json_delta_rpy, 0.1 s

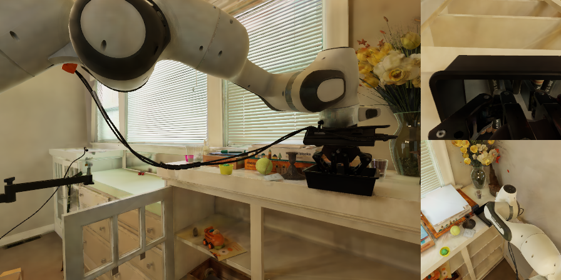R 824 -237 21, 30 7 -95, -21 98 0, 18. Camera 197 -453 164, 62 78 -3, 78 -62 -2

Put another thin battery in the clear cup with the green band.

{}
